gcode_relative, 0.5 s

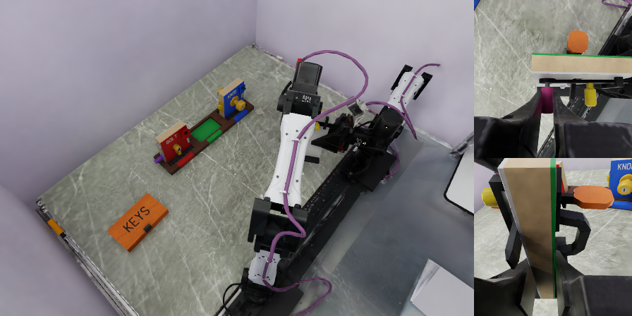R 133 -125 202, 87 49 2, 48 -84 -26, 20. L 185 -80 285, 28 -62 -73, -86 -51 10, 13. Camera -47 446 939, 36 -41 -84, -75 -67 0

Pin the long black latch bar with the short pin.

T1 G91 G1 X-1.7 Y1.8 Z0.6 A-0.1 B0.0 C0.8 S0.0
T2 G91 G1 X3.5 Y-6.0 Z-2.0 A-0.4 B-0.3 C0.5 S0.0
